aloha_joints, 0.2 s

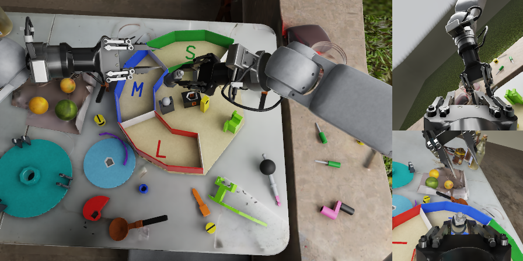R joints -134 -43 97 100 68 -12 -27, 535 36 199, 27 77 -58, 96 -14 26, 28. L joints 148 24 -116 -95 -50 -27 41, 523 73 295, 22 -95 -23, -73 -1 -68, 35. Camera 122 -27 896, 37 1 -93, 4 -100 0
[2.591, 0.424, -2.017, -1.666, -0.865, -0.469, 0.716, 0.40, -2.333, -0.747, 1.686, 1.742, 1.187, -0.214, -0.474, 0.32]

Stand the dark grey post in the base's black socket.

[2.591, 0.424, -2.017, -1.666, -0.865, -0.469, 0.716, 0.40, -2.230, -0.943, 1.523, 1.562, 1.349, -0.400, -0.582, 0.00]
